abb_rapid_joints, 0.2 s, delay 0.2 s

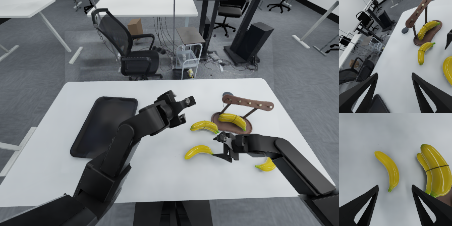R joints 12 38 10 -104 -22 59 40, 339 -202 88, 15 57 -81, 97 -25 1, 75. L joints 8 -7 -29 123 -1 -36 -65, 459 -14 270, 65 -51 -56, -76 -43 -50, 75. Torso joints 20. Base. Camera 217 23 626, 51 0 -86, -1 -100 0
T_ROB_R: MoveAbsJ [12.2,38.2,9.8,-103.8,-22.2,58.5,40.2], vmax, fine, tool0;
T_ROB_R: g_MoveTo 74.5;
T_ROB_L: MoveAbsJ [7.7,-7.3,-28.9,123.3,-0.9,-36.1,-65.1], vmax, fine, tool0;
T_ROB_L: g_MoveTo 75.4;
Set_torso [20.0];
Set_base [0.0,0.0,0.0];

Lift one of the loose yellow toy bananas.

T_ROB_R: MoveAbsJ [10.2,37.4,12.3,-102.4,-20.2,60.5,40.5], vmax, fine, tool0;
T_ROB_R: g_MoveTo 75.1;
T_ROB_L: g_MoveTo 76.5;
